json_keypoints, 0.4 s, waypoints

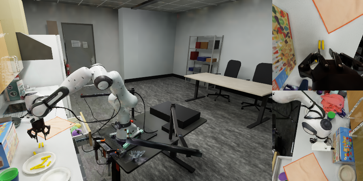R 594 -179 54, 1 1 -100, -98 19 0, 45. Camera 701 971 716, -63 -72 -30, -75 66 0
{"arm": {"points": [593.4, -180.9, 174.2, 625.9, -185.3, 54.4, 562.4, -173.1, 54.1]}}

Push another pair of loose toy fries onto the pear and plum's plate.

{"arm": {"points": [600.3, -190.9, 152.2, 631.8, -196.3, 32.2, 568.3, -186.3, 32.2]}}
